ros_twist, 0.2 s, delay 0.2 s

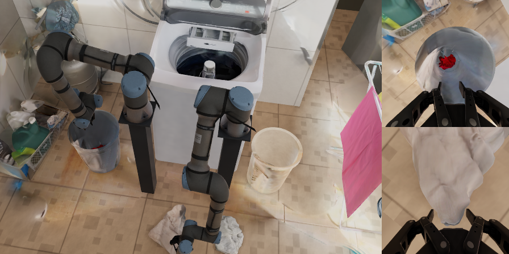R -437 -53 34, 12 10 -99, 63 -77 0, 87. L 142 648 452, 2 -6 -100, 77 -63 5, 50. Camera -1080 -152 2264, 59 7 -80, 15 -99 3

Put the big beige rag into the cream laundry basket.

right_twist: {linear: {x: 0.010, y: 0.009, z: -0.001}, angular: {x: 0.00, y: 0.00, z: 0.00}}
right_gripper: {position: 0.088}
left_twist: {linear: {x: 0.000, y: 0.000, z: 0.000}, angular: {x: 0.00, y: 0.00, z: 0.00}}
left_gripper: {position: 0.050}
